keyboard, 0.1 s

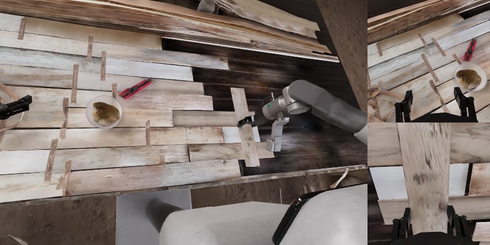R 473 641 254, 0 100 0, -100 0 -9, 61. L -261 454 195, 23 58 78, 96 0 -28, 72. Camera 701, 27 90 33, 96 -29 0

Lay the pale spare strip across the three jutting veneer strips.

R> d1 f4 x10
